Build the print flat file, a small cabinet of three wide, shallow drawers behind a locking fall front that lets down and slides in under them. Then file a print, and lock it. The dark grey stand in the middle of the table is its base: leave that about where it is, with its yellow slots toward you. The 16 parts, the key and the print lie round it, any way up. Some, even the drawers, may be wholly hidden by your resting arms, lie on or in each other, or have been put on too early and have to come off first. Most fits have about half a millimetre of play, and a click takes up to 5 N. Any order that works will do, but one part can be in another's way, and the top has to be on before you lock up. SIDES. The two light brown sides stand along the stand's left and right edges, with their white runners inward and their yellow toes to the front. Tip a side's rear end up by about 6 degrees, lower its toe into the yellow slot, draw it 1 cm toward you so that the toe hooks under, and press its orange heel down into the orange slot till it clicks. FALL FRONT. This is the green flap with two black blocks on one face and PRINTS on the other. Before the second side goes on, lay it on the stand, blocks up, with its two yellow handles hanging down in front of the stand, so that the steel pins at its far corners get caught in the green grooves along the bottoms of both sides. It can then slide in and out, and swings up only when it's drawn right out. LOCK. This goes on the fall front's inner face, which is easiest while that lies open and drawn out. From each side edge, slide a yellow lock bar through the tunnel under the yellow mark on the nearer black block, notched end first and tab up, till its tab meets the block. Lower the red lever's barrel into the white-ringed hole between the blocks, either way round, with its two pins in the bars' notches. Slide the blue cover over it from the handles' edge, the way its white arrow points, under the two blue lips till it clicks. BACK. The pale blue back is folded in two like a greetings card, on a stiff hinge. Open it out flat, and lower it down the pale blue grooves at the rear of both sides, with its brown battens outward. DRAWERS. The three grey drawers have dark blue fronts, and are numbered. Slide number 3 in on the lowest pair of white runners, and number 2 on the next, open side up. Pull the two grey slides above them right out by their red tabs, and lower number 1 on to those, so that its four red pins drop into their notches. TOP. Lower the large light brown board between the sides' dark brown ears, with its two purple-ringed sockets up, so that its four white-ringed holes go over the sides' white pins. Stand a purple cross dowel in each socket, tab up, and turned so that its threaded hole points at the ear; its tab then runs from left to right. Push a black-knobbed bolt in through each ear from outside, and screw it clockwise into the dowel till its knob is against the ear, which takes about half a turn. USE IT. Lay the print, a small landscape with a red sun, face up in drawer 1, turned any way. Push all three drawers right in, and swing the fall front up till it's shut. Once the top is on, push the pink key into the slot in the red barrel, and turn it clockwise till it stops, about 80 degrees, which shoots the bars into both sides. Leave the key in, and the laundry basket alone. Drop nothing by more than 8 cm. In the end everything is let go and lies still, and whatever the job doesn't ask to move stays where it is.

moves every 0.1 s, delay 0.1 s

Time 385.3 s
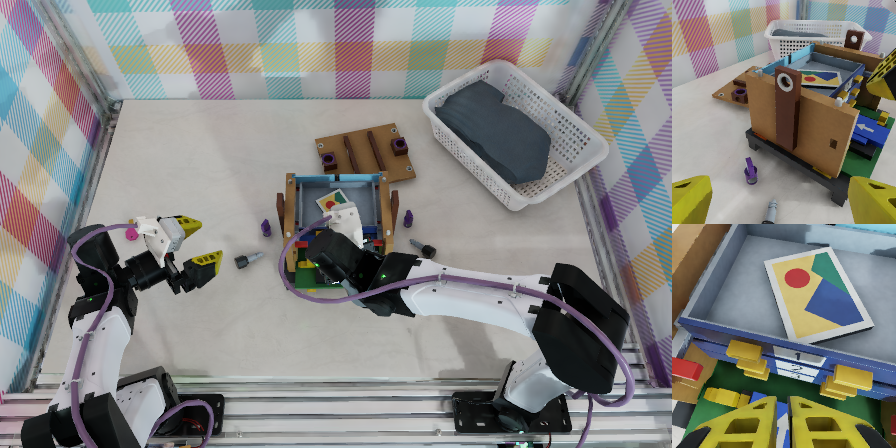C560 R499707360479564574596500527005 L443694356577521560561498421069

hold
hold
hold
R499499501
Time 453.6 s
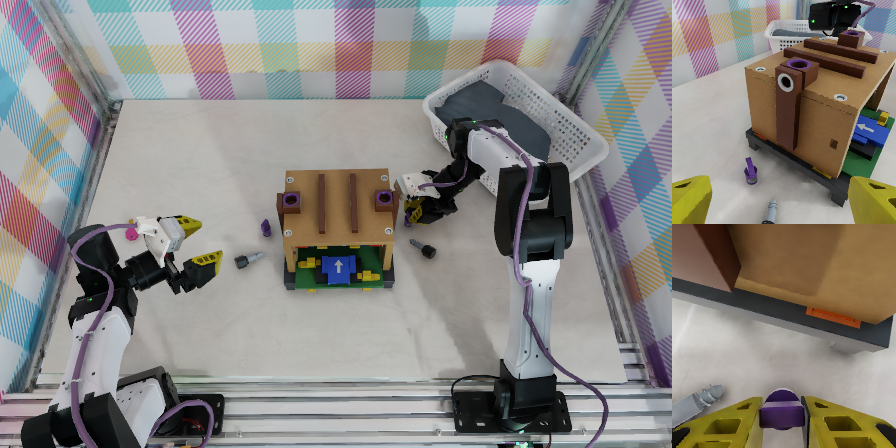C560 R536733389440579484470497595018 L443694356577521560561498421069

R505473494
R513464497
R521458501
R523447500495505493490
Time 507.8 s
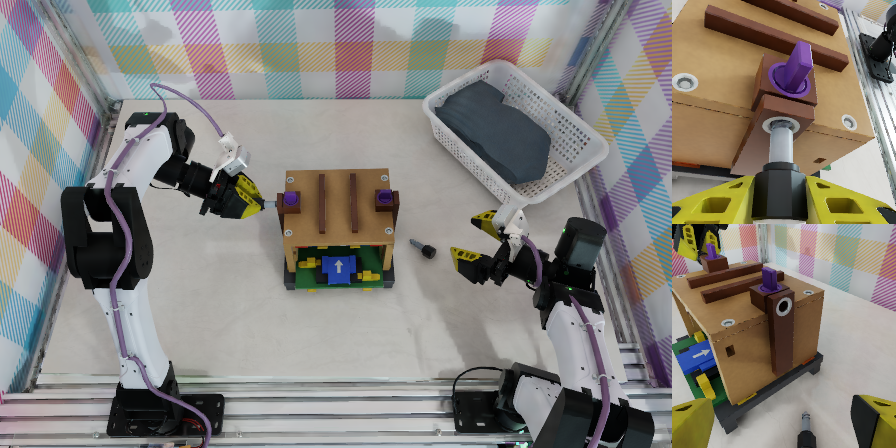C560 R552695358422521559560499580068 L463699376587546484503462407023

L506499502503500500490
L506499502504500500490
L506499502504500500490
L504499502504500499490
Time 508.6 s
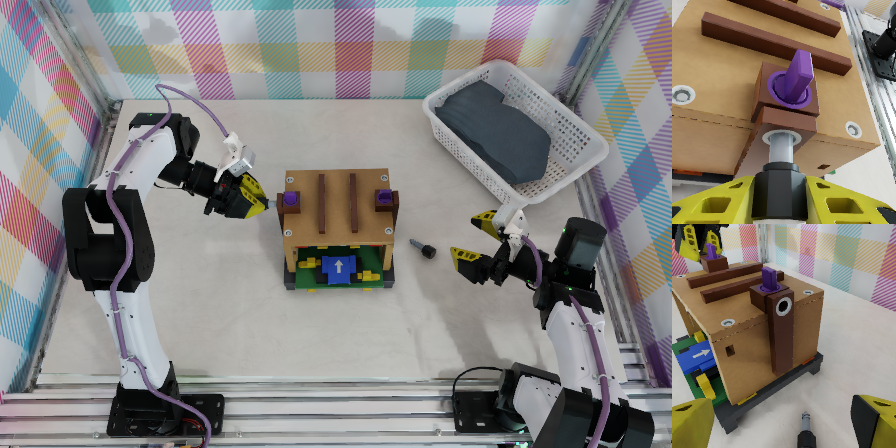C560 R552695358422521559560499580068 L464699376587547485503466406023

hold
hold
L503499500
L505499500
L506499501
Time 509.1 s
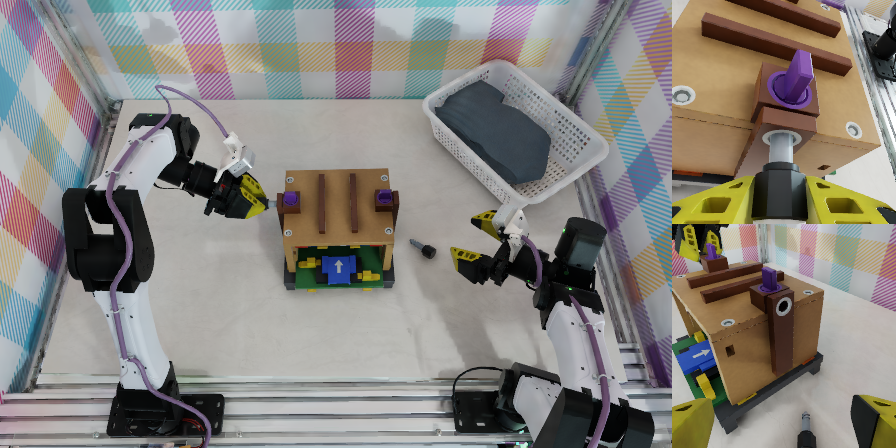C560 R552695358422521559560499580068 L465699376587547485503465406023

L507499501
L509499501
L509499501
L507499501
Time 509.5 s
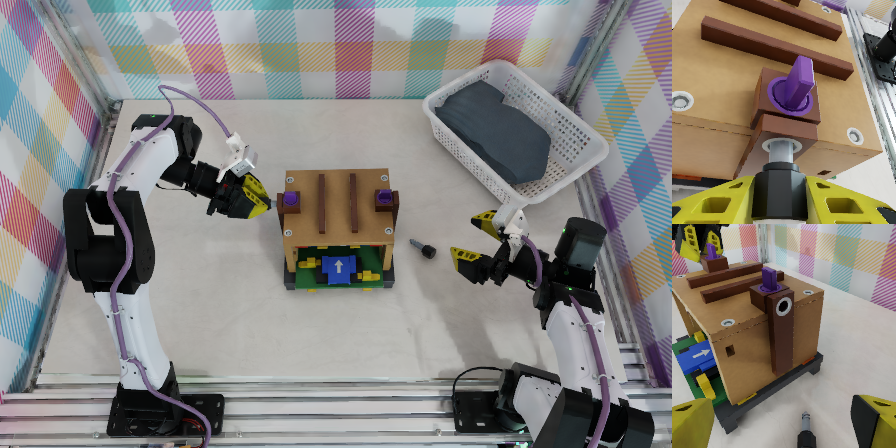C560 R552695358422521559560499580068 L466699377587547485503465406023

L504499501
L503499501
L502499501
L502499501
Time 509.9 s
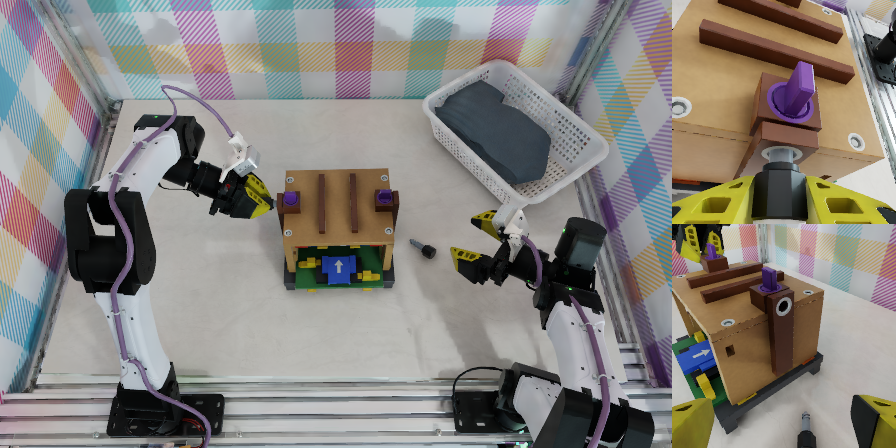C560 R552695358422521559560499580068 L467699377587547485503465406023

L502499501
L502499501
L502499501
L502499501
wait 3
L503500500502500500505
L505500499504500500500
L505500500514500500500
L505501501522500500500
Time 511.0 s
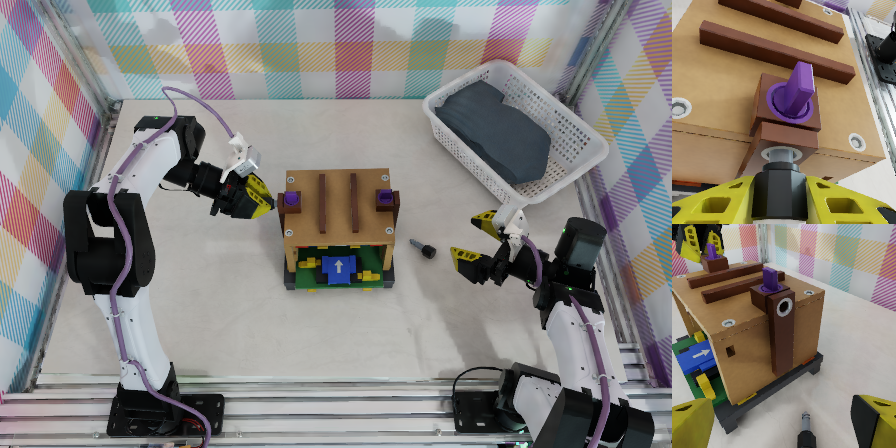C560 R552695358422521559560499580068 L467699376587547488504469405024

L505501502529501501500
L505501503532501502500
L505501503534501502500
L505501503535501502500
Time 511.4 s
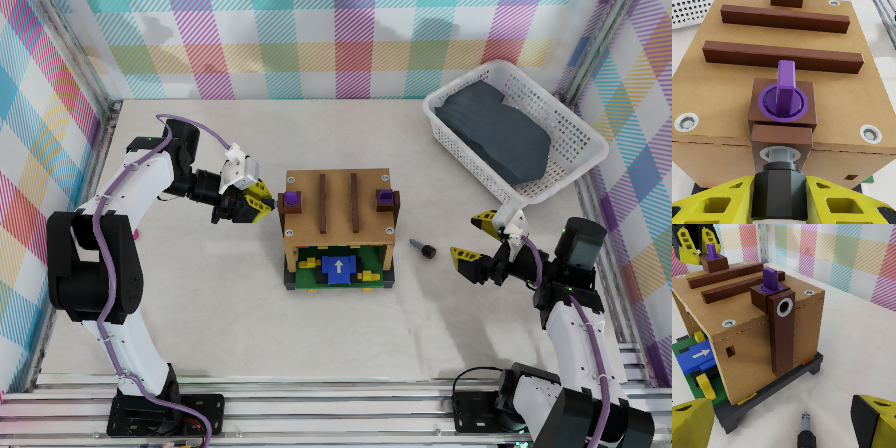C560 R552695358422521559560499580068 L467698376587549505505500400024

L505501504535501502500
L505500504535501502500
L505500504535501502500
L505500504535501502500
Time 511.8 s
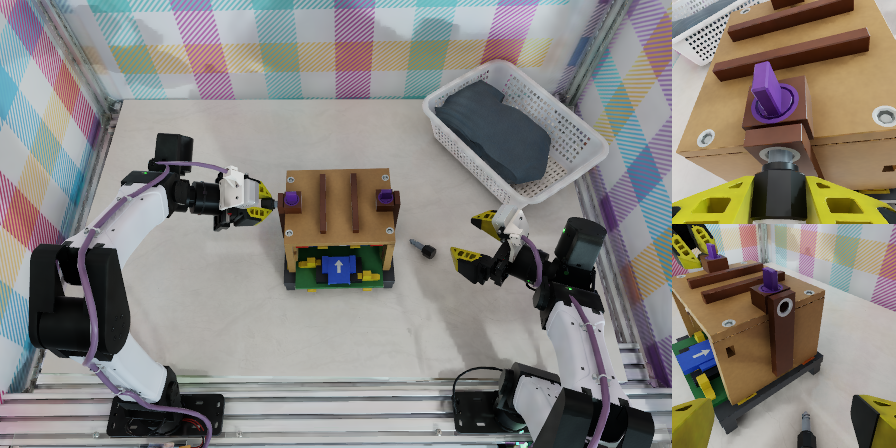C560 R552695358422521559560499580068 L467698376587545522505536407024

L505499504536501502500
L505499504536501503500
L505499503537501503500
L505499503537501503500
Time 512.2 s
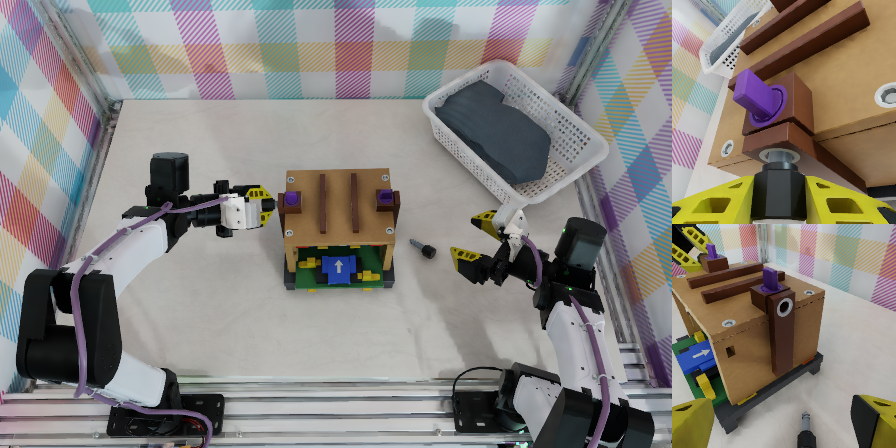C560 R552695358422521559560499580068 L467698376586536537505565424024

L505499503538501503500
L505498503538501502500
L505498503539500503500
L505497503539500502500
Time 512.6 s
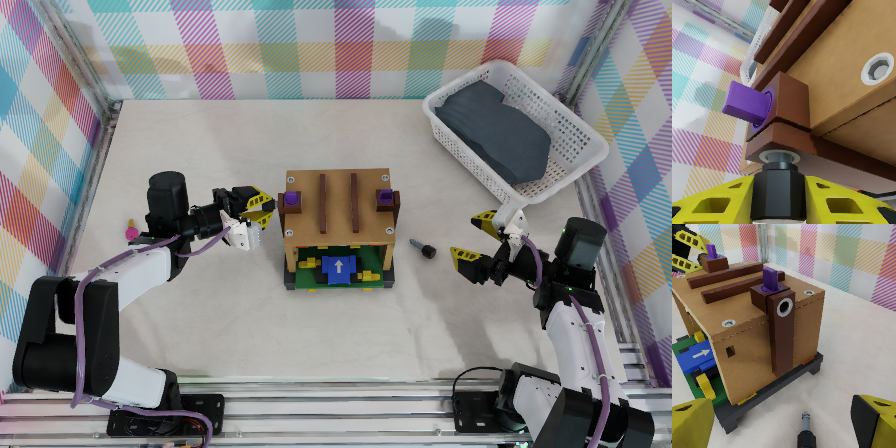C560 R552695358422521559560499580068 L467698376585522548504587451024

L505497503540501502500
L505497503540501502500
L505496502536501502500
L505496502532500502500
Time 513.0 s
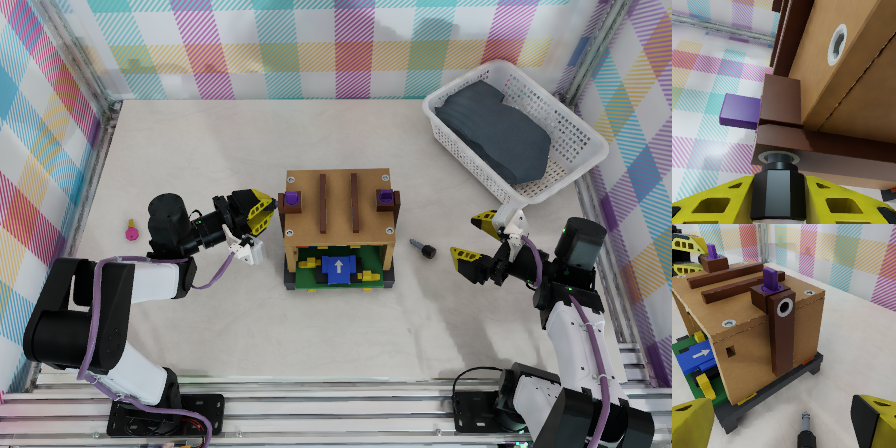C560 R552695358422521559560499580068 L468698376585506552503599484024

L505496502523500502500
L504496501515500501500
L504497501509500501500
L504497501507500500500
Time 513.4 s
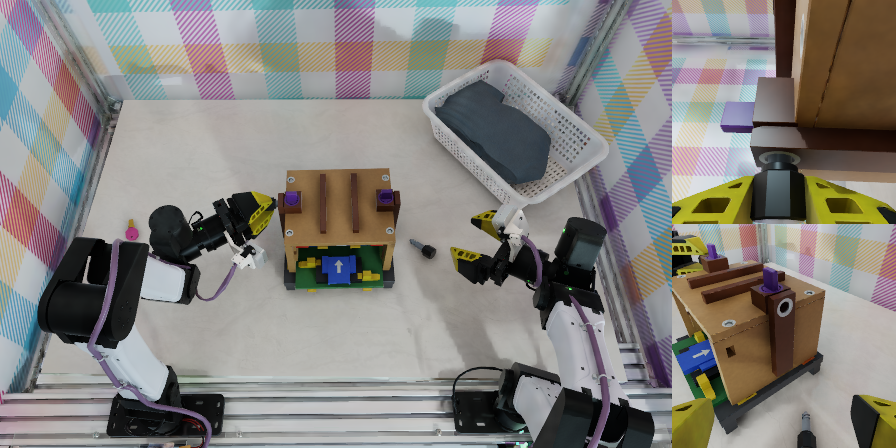C560 R552695358422521559560499580068 L468698376585499552502600498024

L504497502507500500500
L504498502506500500500
L504497502505500500500
L504497502504499500500
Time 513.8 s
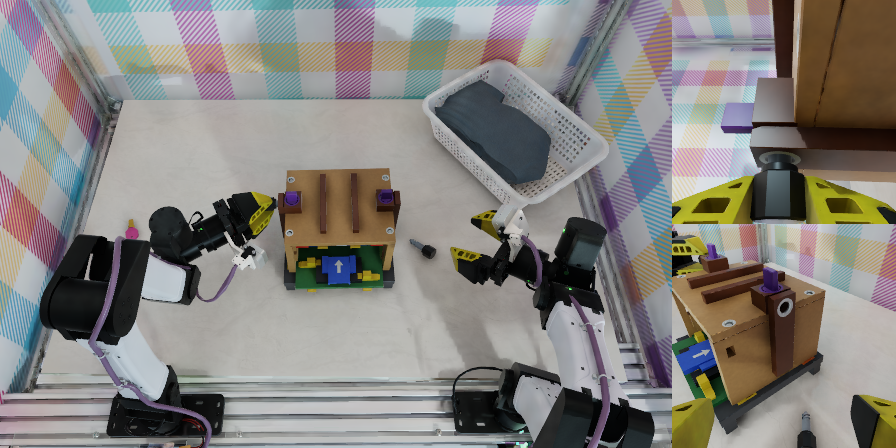C560 R552695358422521559560499580068 L468698376585498552502600500024

L504497502504499500500
L504497501504499500500
L504497501504500500500
L504497502504499500500
L504497502504499500500
L504497502504500500540
L504498502503500500540
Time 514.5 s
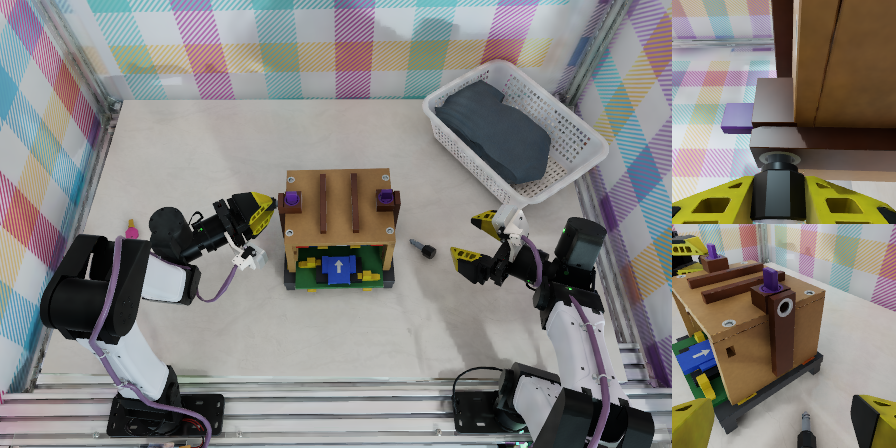C560 R552695358422521559560499580068 L469698375586497550502600502040

L500499504502498500531
L496505507498497500509
L496507507497497500505
L496508507496497501500
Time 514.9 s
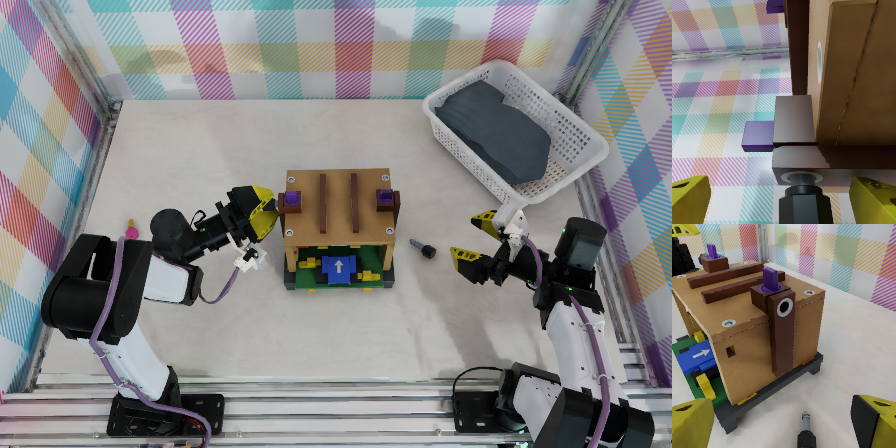C560 R552695358422521559560499580068 L470695374587494549502600508070

L496508507496497501500
L497508507496497500500
L496509506486500496500
L496509504477502491500
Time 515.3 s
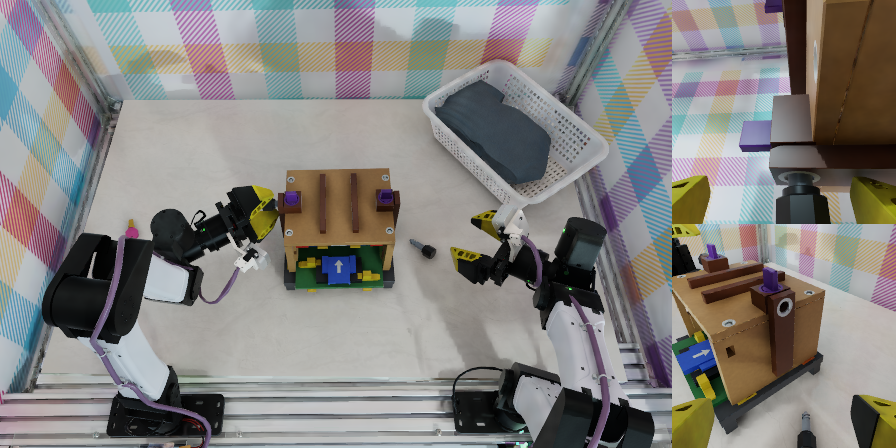C560 R552695358422521559560499580068 L470697375587495550502600506071

L494505502463507484500
L493504500452511479500
L492503498440514474500
L493502496432516472500
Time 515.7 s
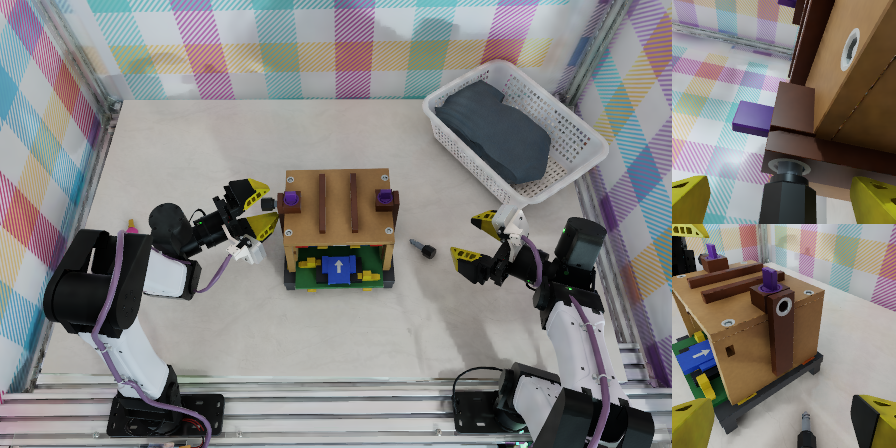C560 R552695358422521559560499580068 L468697376589497545518594470071

L492501495426517472500
L492501495423517473500
L489502496420515476500
L489503496418514478500
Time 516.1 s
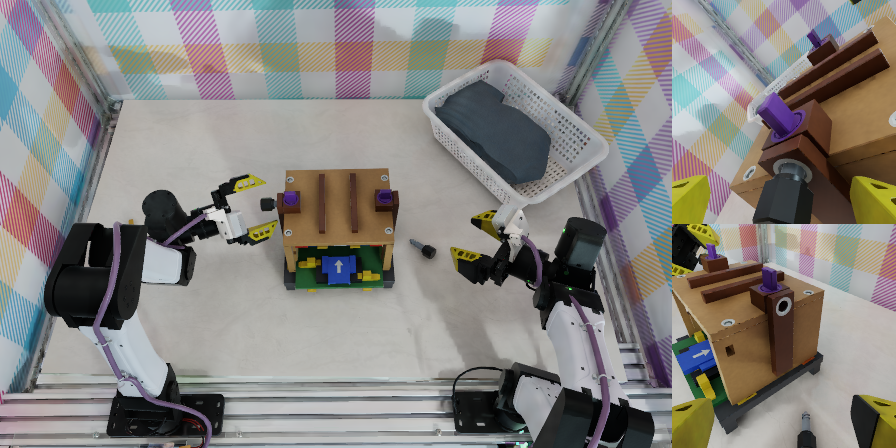C560 R552695358422521559560499580068 L467697376595499530527546416071

L490502496417511480495
L491502497416509481495
L493501499416506482490
L494501501416503483490
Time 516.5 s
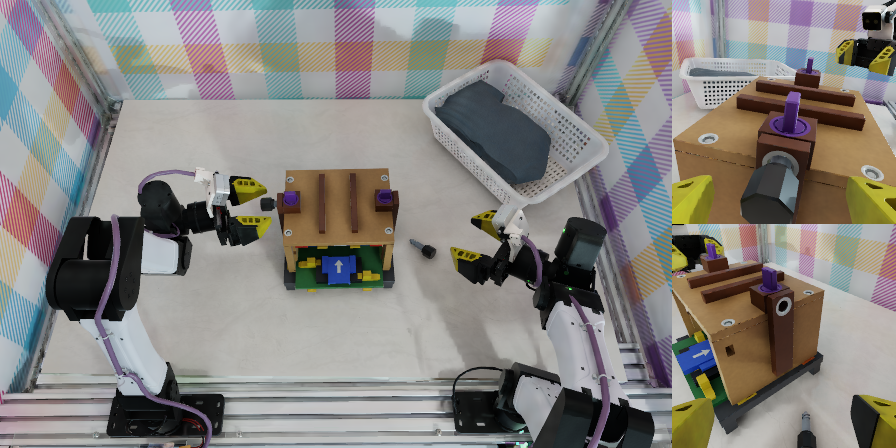C560 R552695358422521559560499580068 L466698376598500519518468407063

L495498502419501484490
L495495502421500485491
L495494503426499486494
L496495504431499487500
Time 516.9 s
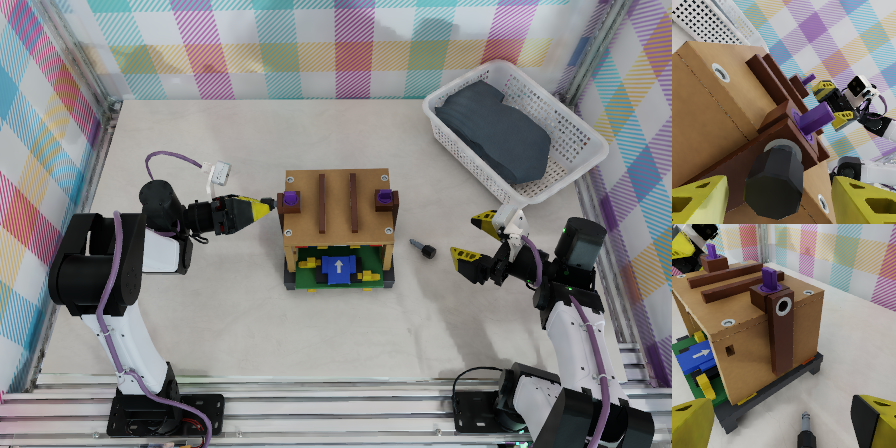C560 R552695358422521559560499580068 L466700375599500517507409458050

L496495504440498489500
L496495504448498490500
L495495504458498492500
L495495505466498494500
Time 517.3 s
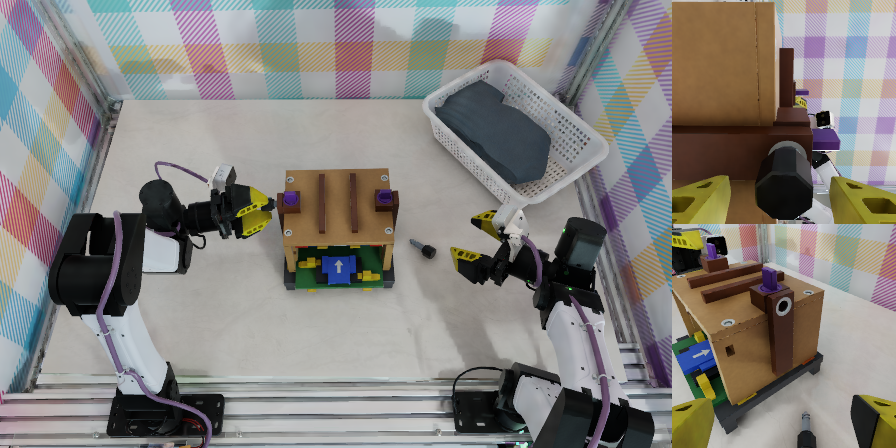C560 R552695358422521559560499580068 L466700375599500516498401512050

L495495505479497496500
L495495505488497497500
L495495504494497499500
L495495504498497499500
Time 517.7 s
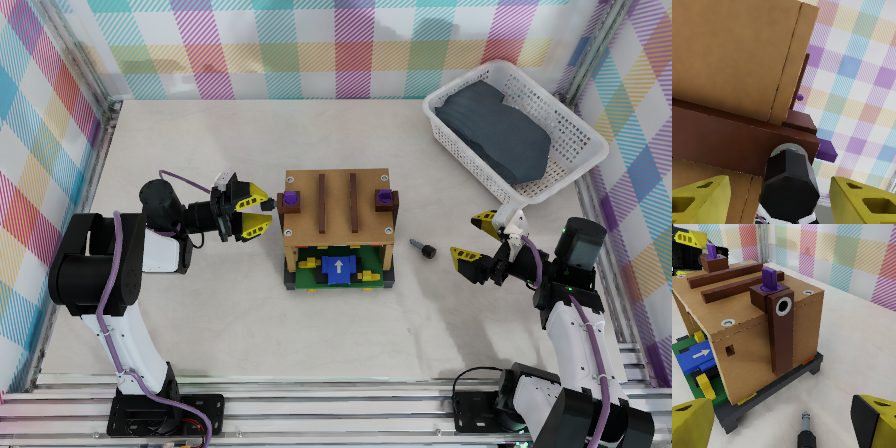C560 R552695358422521559560499580068 L466700375599500516495405530050

L495495504
L495495504
L496495504502498500500
L497495503503499500500
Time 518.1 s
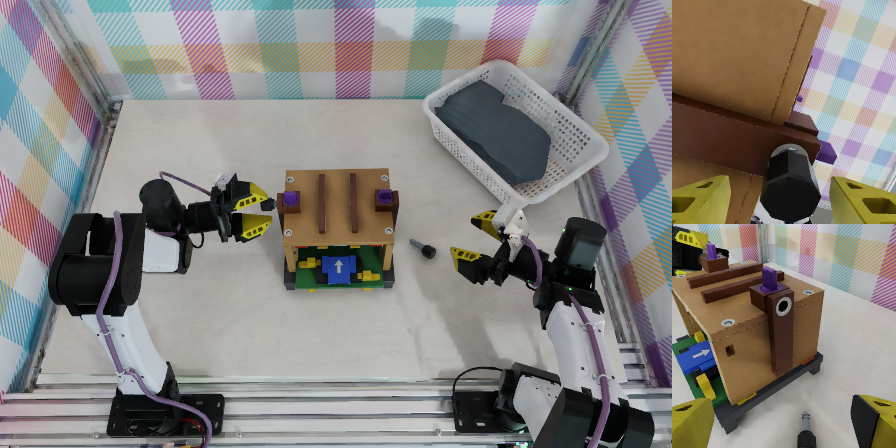C560 R552695358422521559560499580068 L466700375599500516494406533050

L497495503503499500500
L497495503503499500500
L498495502503499500500
L499496501
L499497500
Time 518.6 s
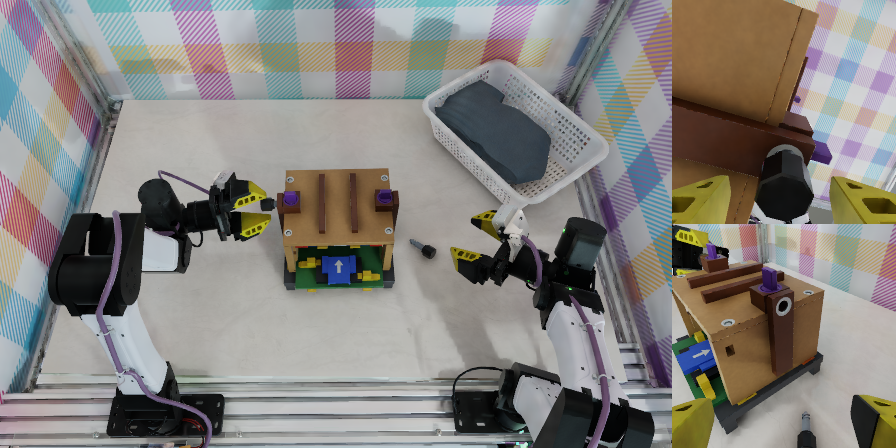C560 R552695358422521559560499580068 L466700376599500517494405531050

L500497500
L500498500
hold
hold
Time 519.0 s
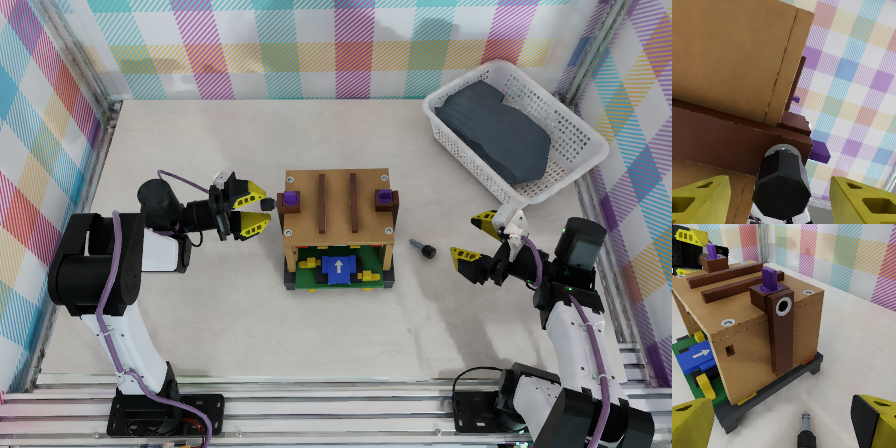C560 R552695358422521559560499580068 L466699376599499517494405530050

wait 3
L500499500500499500495
L500499500500499500495
L500500500500500500491
L500502500499500500491
L500502500499500500491
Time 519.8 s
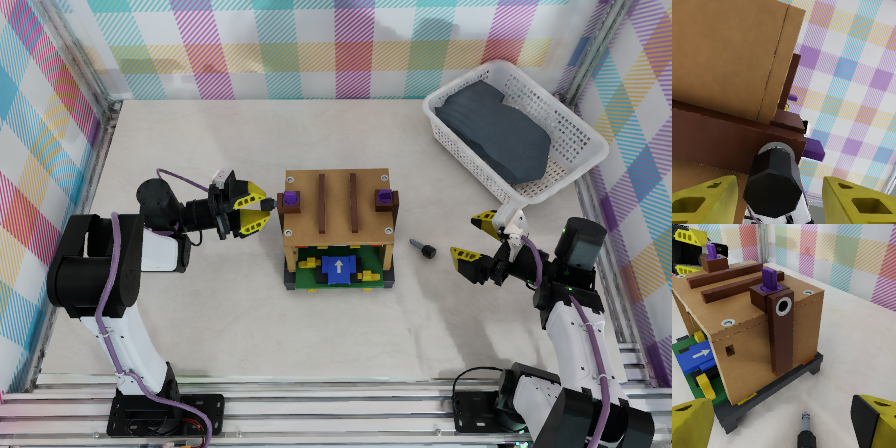C560 R552695358422521559560499580068 L466698376598499517494405529038

L500502500499500500491
L500502500499500500491
L500502500499500500491
L500502500499500500491
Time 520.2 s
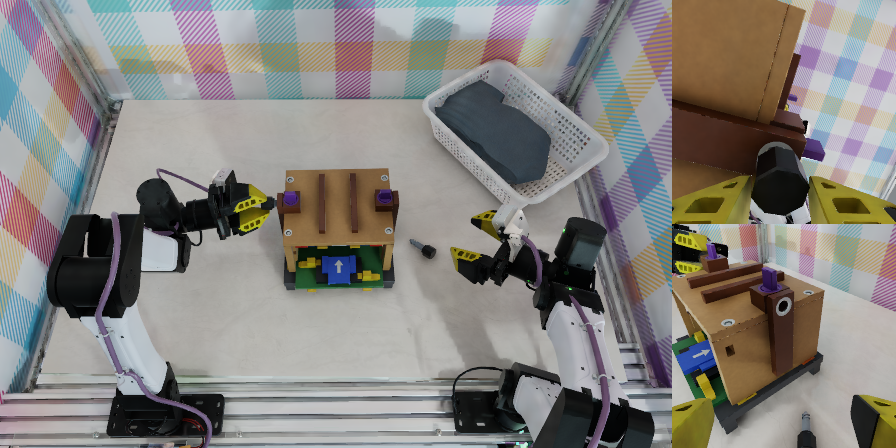C560 R552695358422521559560499580068 L466699376598499517494405530026

L500502500499500500491
L500502500499500500495
L500502500499500500495
L500501501521499504495
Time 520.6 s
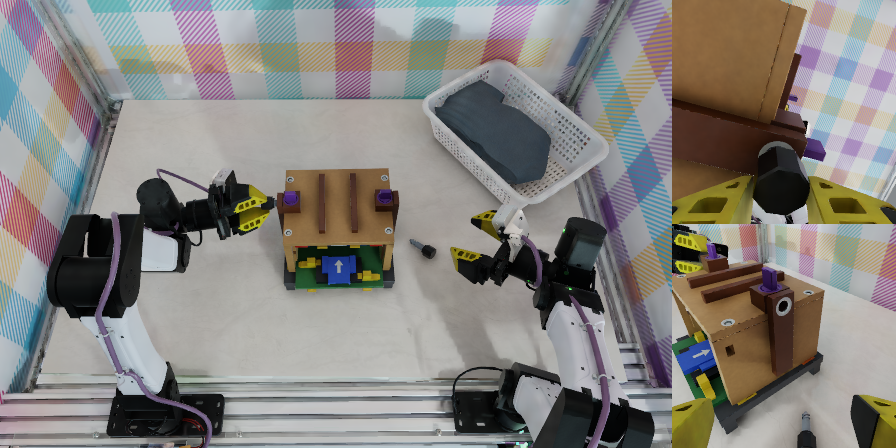C560 R552695358422521559560499580068 L466699376598499517494405530026

L501501501542499508506
L501500501560499512500
L502500501570499514500
L502499501575499514500
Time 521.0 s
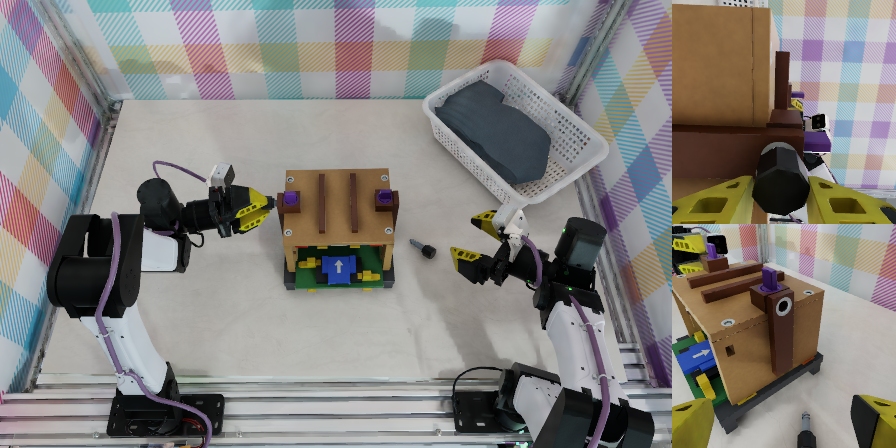C560 R552695358422521559560499580068 L466699376598500517502401488025

L502498502578499515500
L502497502579499515500
L502496502582499515500
L502495502583498515500
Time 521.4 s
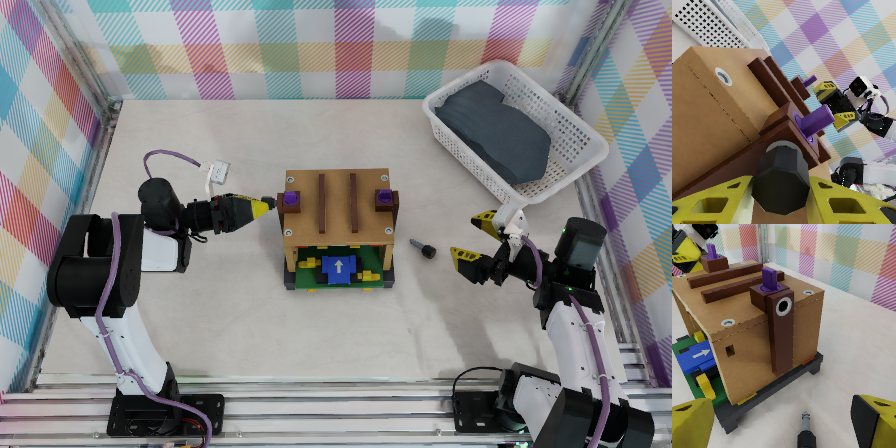C560 R552695358422521559560499580068 L466699376598501518513431429025

L502494502584499515500
L503494502585499515500
L503494501586499516500
L503493501587499516500
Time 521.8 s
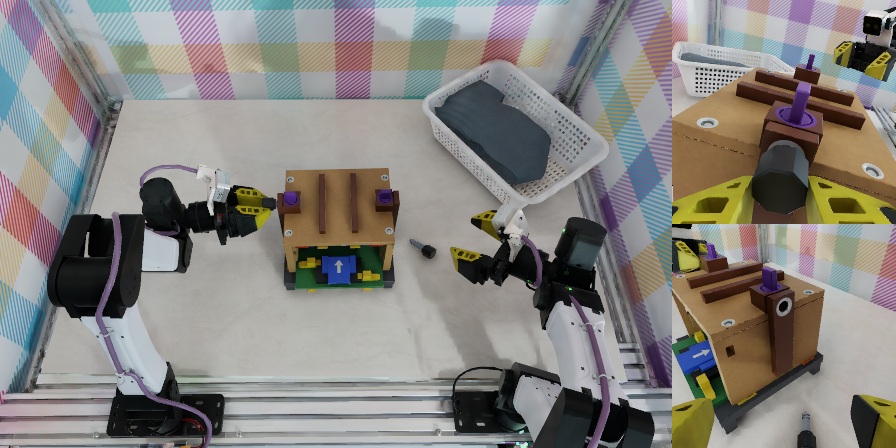C560 R552695358422521559560499580068 L466699376598501519519497402025

L502493500586500516500
L502493500585500516500
L503493499584501516500
L503494498583501516500
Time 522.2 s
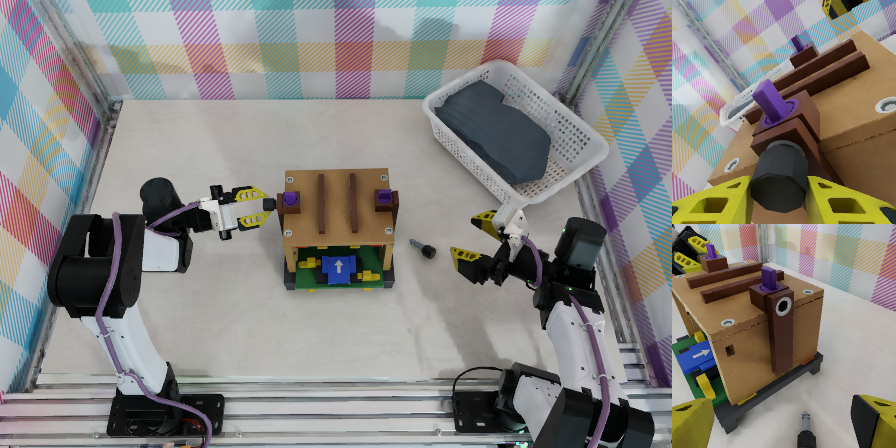C560 R552695358422521559560499580068 L466699376598501522515569429025

L504494497581502516500
L504495496580502516500
L504496496579502516500
L504497495557503512500
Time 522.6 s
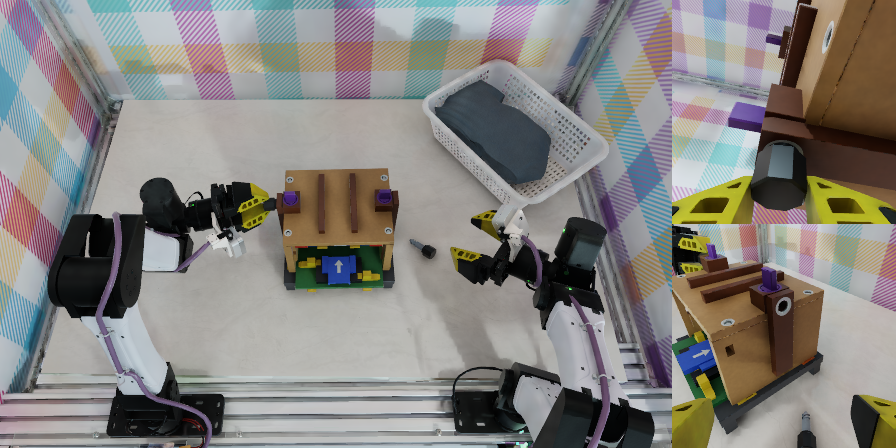C560 R552695358422521559560499580068 L467698377597500523501600497024

L504498495535503507506
L504499494518503504500
L504500494509504502500
L504500494505504501500
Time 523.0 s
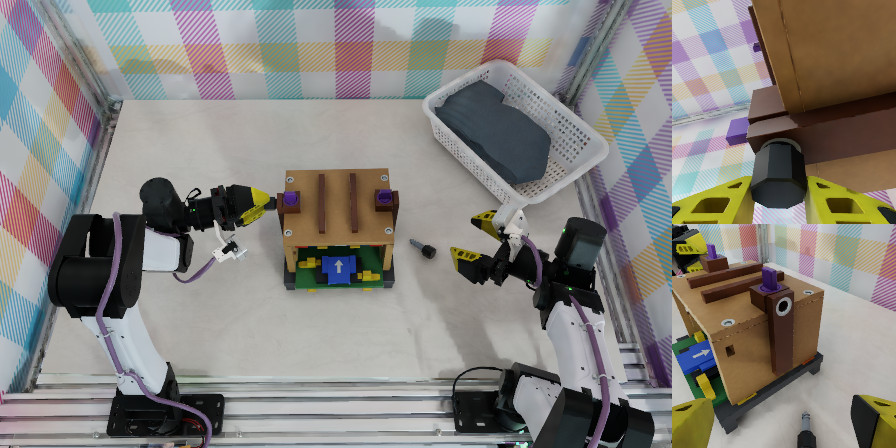C560 R552695358422521559560499580068 L467698377597499523495597525024

L504500494503504501500
L504500494502504501500
L503501494501503501500
L503501494499503500500
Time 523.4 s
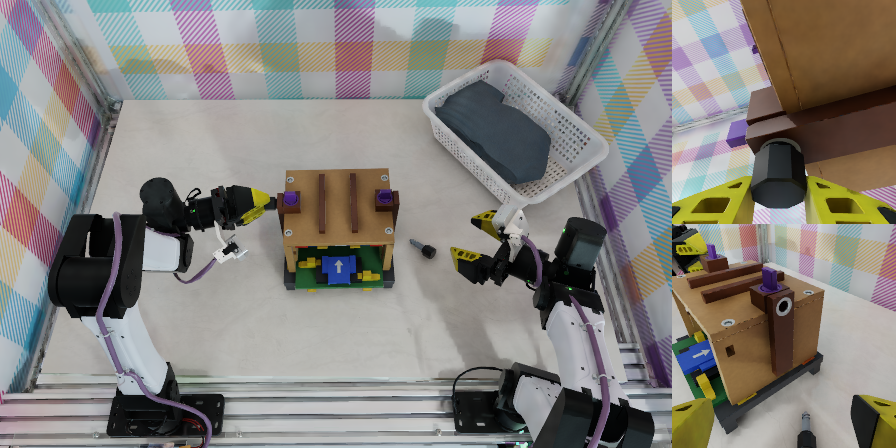C560 R552695358422521559560499580068 L467698377597499523494595529024

L503501495498503500500
L503501495497503500500
L503501495498503500500
L503501495497503500500
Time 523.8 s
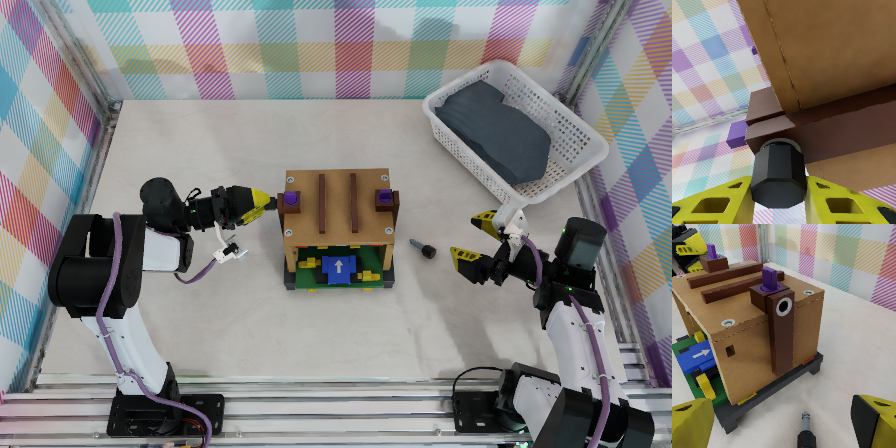C560 R552695358422521559560499580068 L467698377597499523494595529024

L502501495498503500500
L502501495498503500500
L502501495499503500500
L502501496499503500500
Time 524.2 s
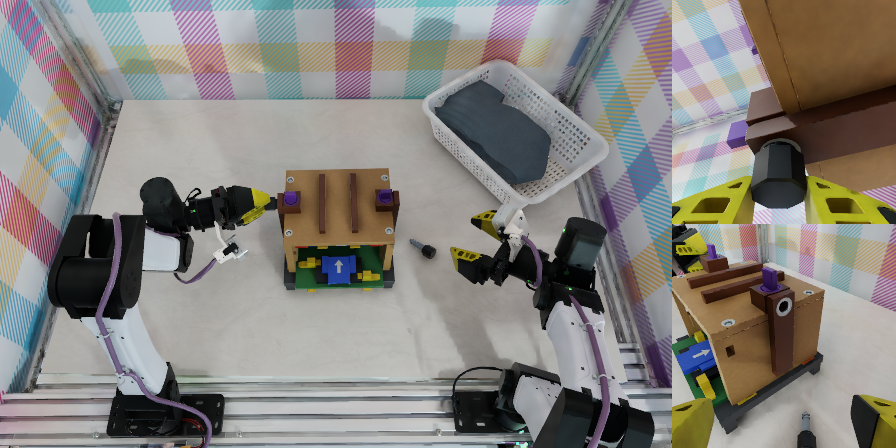C560 R552695358422521559560499580068 L467698377597499523494596529024

L502501496499503500500
L502501496
L502501496
L502501496
L502501496
L502501496
L502501497
L501501497
L501501497
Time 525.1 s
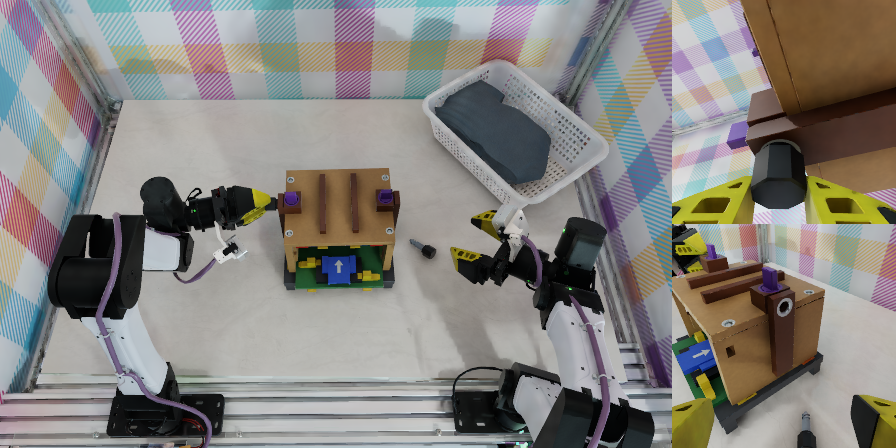C560 R552695358422521559560499580068 L467698376598499522494596529024

L501501497
L501501497
L501501497
L501501497
L501501497
L501501497
L501501497
L501501497499501500540
L501501498499501500540
L497500506499496500530
L489500517499489499509
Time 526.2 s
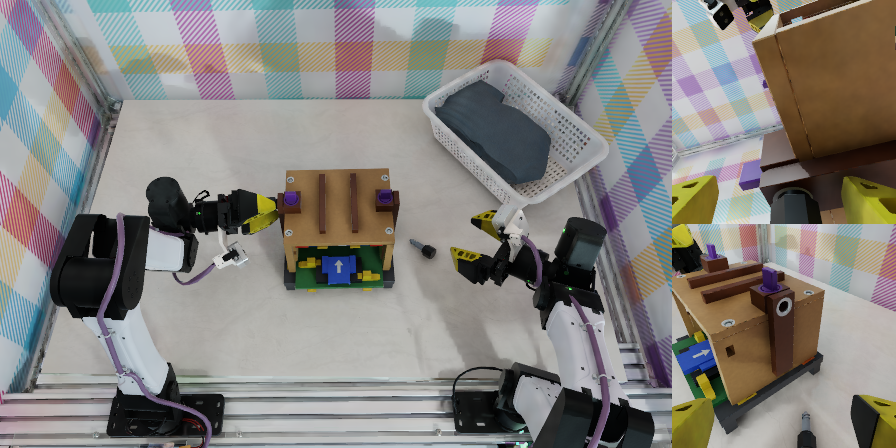C560 R552695358422521559560499580068 L470698371600499510498596529066

L490500518499488499500
L492500517500489499500
L493500516501489500500
L495500515502490500500
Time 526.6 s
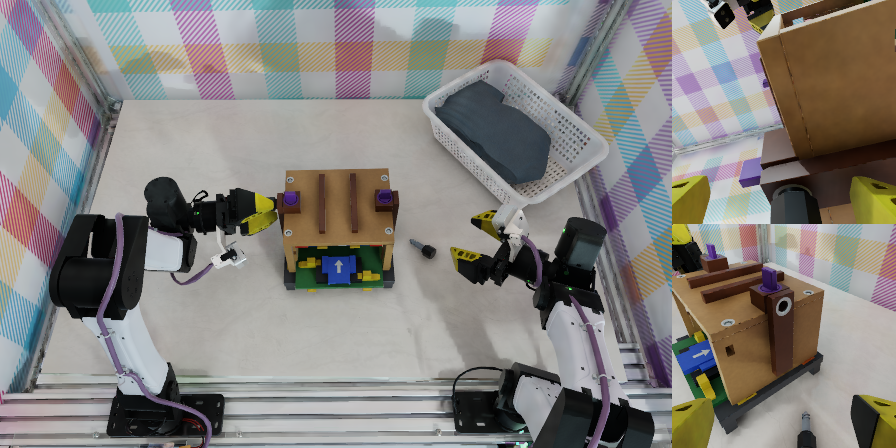C560 R552695358422521559560499580068 L469698372599499512497596527070

L496501511491492498500
L497501507479495496500
L496500504461497493500
L496500504447498490500
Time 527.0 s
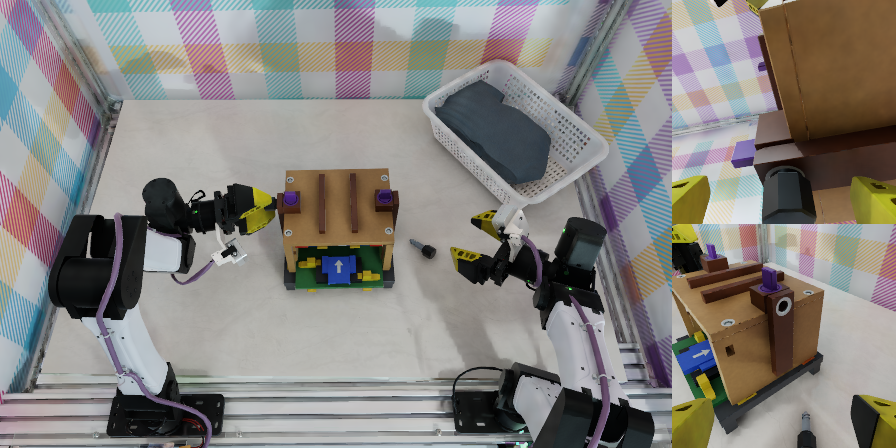C560 R552695358422521559560499580068 L468698374599499517499599511071

L495500503434498488500
L495500502426499486500
L494500501420499485500
L494499500417500484500
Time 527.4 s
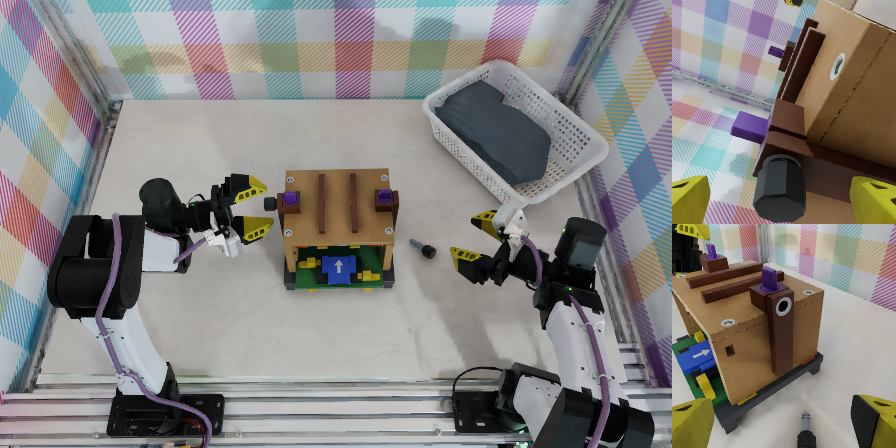C560 R552695358422521559560499580068 L466698375598500519510585448071

L495499499416501484500
L496499498415501483500
L498498498415502483495
L500498497415502483495
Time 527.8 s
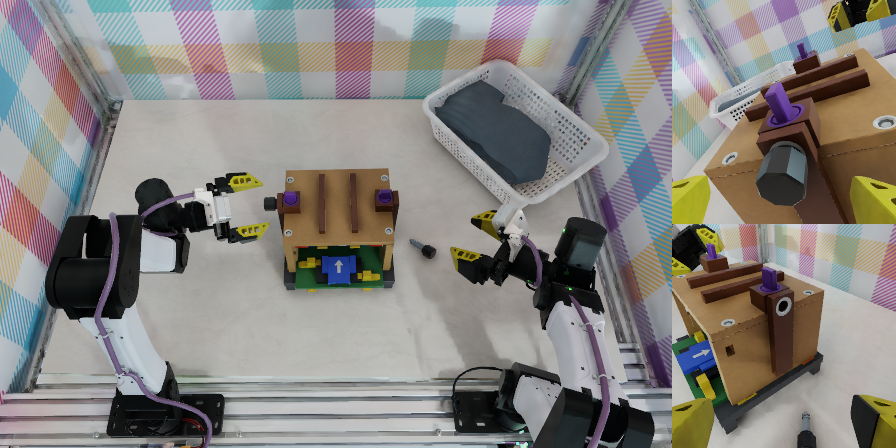C560 R552695358422521559560499580068 L465698376598500521520518404069

L501498497416502483491
L502498497416502483491
L503498497416502483491
L503498498415502483491
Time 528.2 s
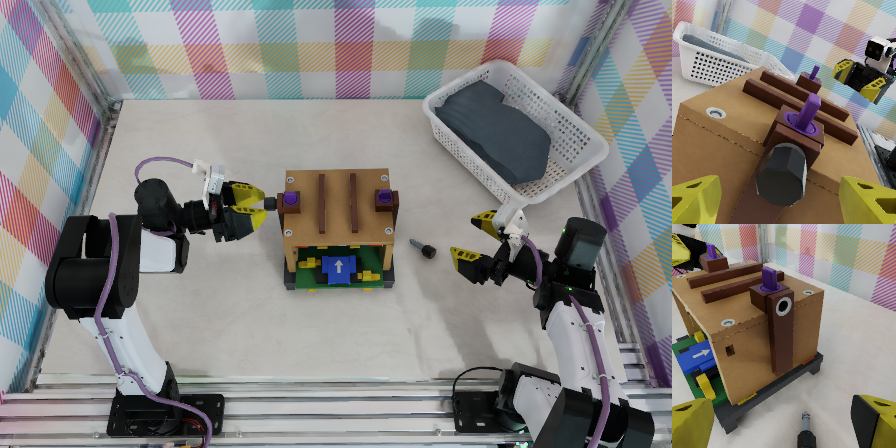C560 R552695358422521559560499580068 L464698377598500520516440422056

L504498498419502483493
L505498497423503484500
L505498497434502486500
L504498498443502488500
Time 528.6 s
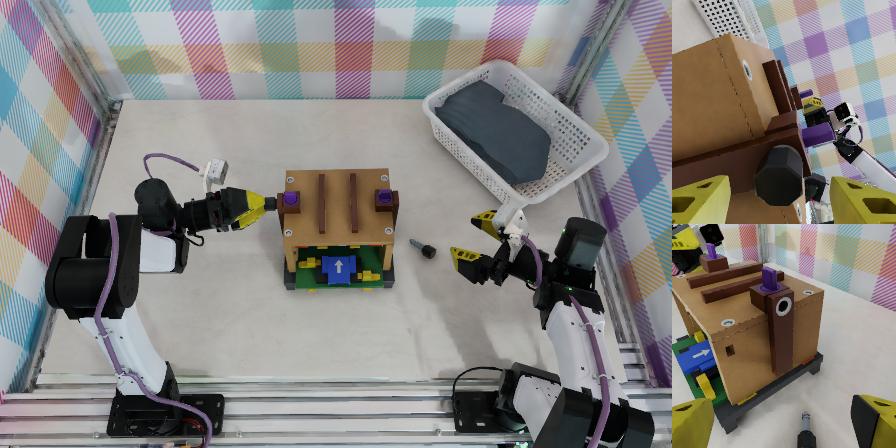C560 R552695358422521559560499580068 L464699377598500520503401486050

L504498498456502491500
L504498499466502493500
L504498499479502495500
L504498499488502497500
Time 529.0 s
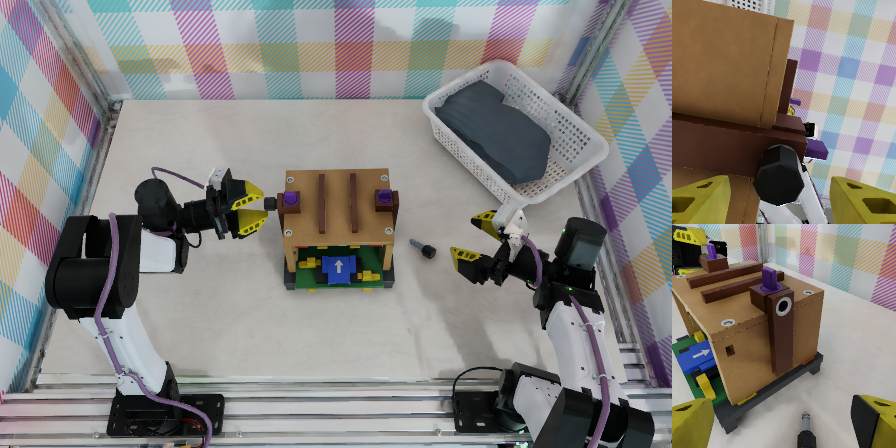C560 R552695358422521559560499580068 L464699376598500520495404526050

L504498499495502499500
L504499499
L504499499
L504499499
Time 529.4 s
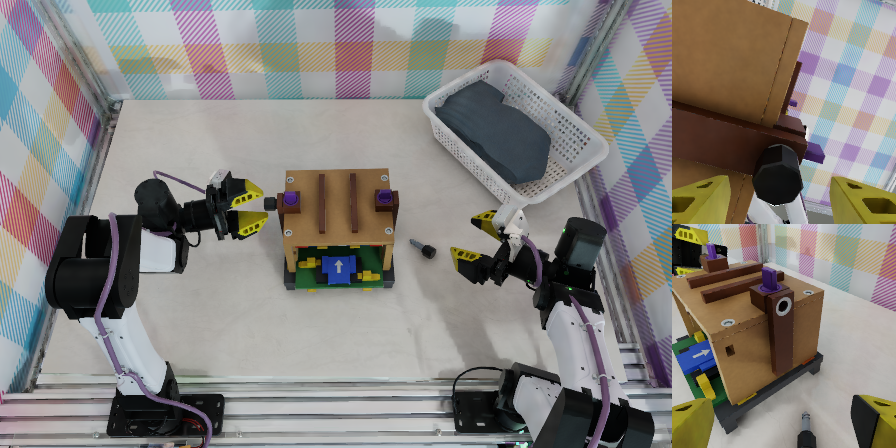C560 R552695358422521559560499580068 L465699376598500520494405531050

L504499499
L503499499
hold
hold
hold
